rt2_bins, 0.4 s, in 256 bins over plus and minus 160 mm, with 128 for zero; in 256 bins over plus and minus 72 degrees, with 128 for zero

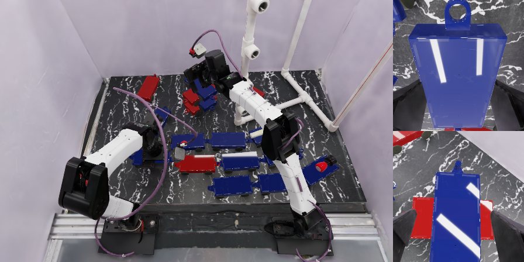R 553 72 204, 71 55 -44, 65 -75 9, 91. L 240 243 71, 11 -17 -98, -99 4 -12, 71. Camera -175 15 939, 53 6 -84, 4 -100 -5

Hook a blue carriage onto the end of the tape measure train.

0 128 128 128 128 128 128 0 128 128 129 128 128 128 93
